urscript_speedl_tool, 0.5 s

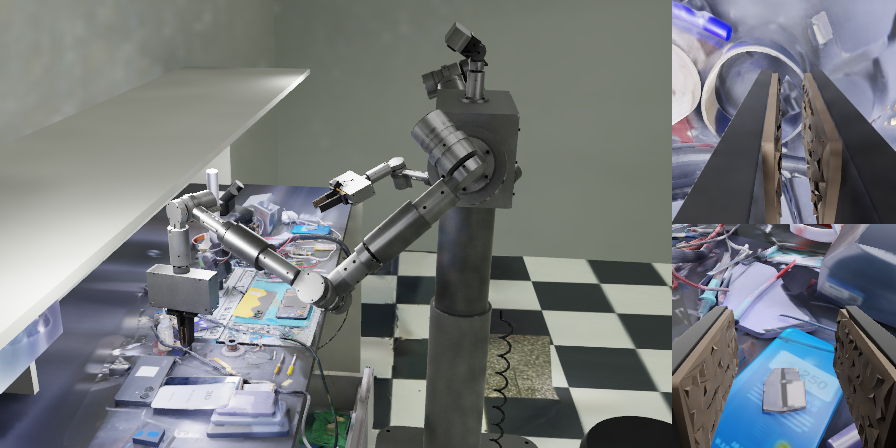R -49 755 2239, -84 35 -42, -45 -1 89, 36. L -330 806 1469, 0 100 0, 95 -1 -31, 7. Camera 843, 0 34 94, 100 0 0

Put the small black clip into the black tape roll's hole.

speedl(in_tool([0.000, 0.000, 0.000, 0.00, 0.00, 0.00]), a=5) # right
rq_move(139) # right
speedl(in_tool([-0.002, -0.006, 0.011, 0.00, 0.01, 0.00]), a=5) # left
rq_move(255) # left
